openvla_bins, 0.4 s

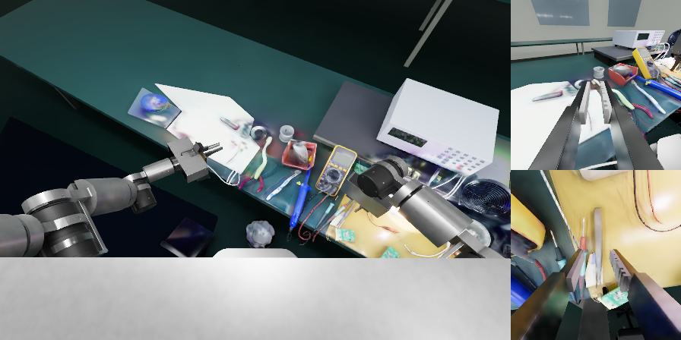R 349 131 869, -1 47 88, 72 61 -32, 28. L -132 -80 853, 80 -38 46, 57 73 -39, 12. Base. Camera 879, 0 -47 -88

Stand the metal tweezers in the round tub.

128 129 130 128 128 128 89 129 128 130 129 128 128 38 128 128 128
